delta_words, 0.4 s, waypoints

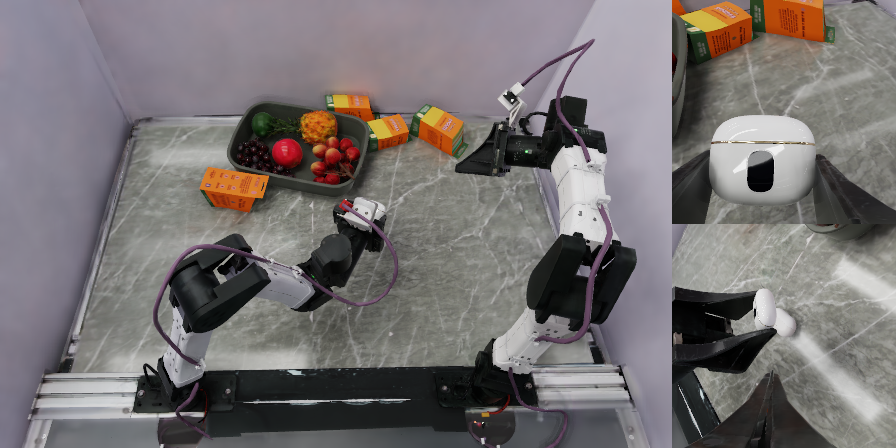R 258 686 571, -84 35 42, 54 64 54, 0. L 86 816 538, 44 -5 90, 90 -6 -44, 54. Camera 961, 1 85 53, 100 -1 0

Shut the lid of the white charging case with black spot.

R down 1 tipnear 1 L left 66 down 39 near 5 tipnear 9 ccw 9 tipleft 3 close 41
